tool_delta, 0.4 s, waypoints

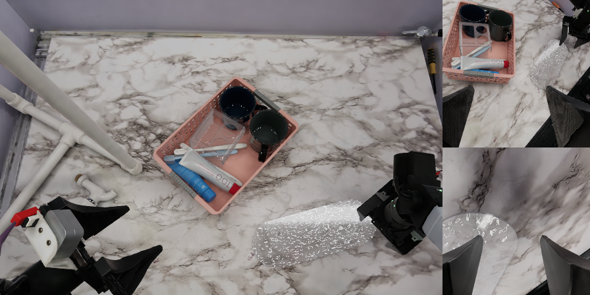R 362 728 67, 28 96 2, 59 -16 -79, 69. L -132 484 42, 72 20 66, 69 -27 -67, 86. Camera 756, 0 94 34, 100 0 0

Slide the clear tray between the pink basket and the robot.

R540467491515515510501 L500500500
